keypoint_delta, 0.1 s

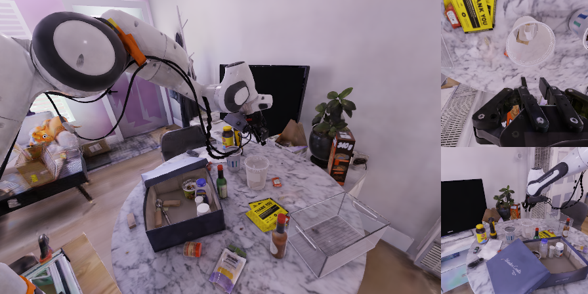R 152 370 694, 31 94 14, -42 1 91, 28. Camera 617, -4 48 87, 100 8 0

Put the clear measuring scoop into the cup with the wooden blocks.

R501508505492502503495502495
